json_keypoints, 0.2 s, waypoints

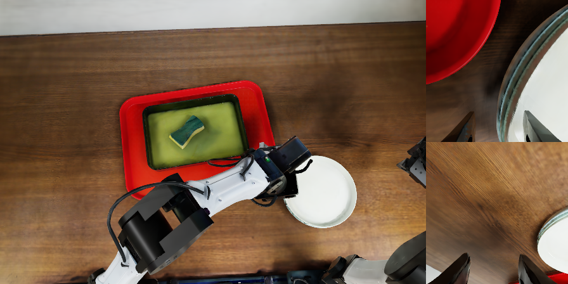R 258 -432 148, 34 9 -94, -70 69 -18, 37. L 227 -162 34, 0 -37 -93, 3 -93 37, 36. Camera 27 26 909, 36 -2 -93, -5 -100 0
{"right": {"points": [217.7, -442.7, 260.9, 277.8, -451.3, 153.6, 238.3, -412.1, 143.2]}, "left": {"points": [226.9, -117.8, 145.8, 227.4, -188.4, 44.8, 226.0, -136.2, 23.9]}}

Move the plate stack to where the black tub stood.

{"right": {"points": [217.8, -442.7, 260.9, 278.0, -451.3, 153.6, 238.2, -411.9, 143.2]}, "left": {"points": [224.1, -120.8, 141.6, 224.4, -191.6, 40.6, 222.9, -138.6, 19.6]}}
